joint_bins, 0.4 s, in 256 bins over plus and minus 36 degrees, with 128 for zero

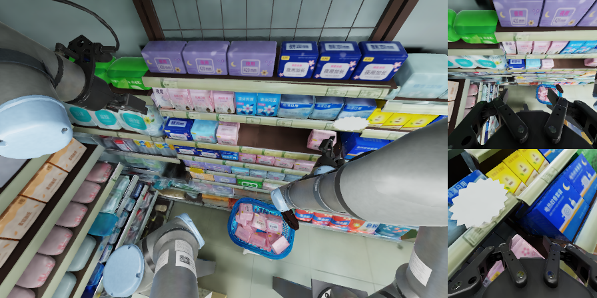R joints -57 -122 -130 -108 -33 226, 606 -339 69, 91 -42 0, -28 -62 -73, 72. L joints -46 -54 -111 -84 71 40, 375 360 427, 47 -1 -88, -1 -100 0, 88. Camera 73 -4 764, 52 19 -83, 20 -98 -10

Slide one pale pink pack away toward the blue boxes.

128 128 128 128 129 128 254 128 128 128 128 128 128 255
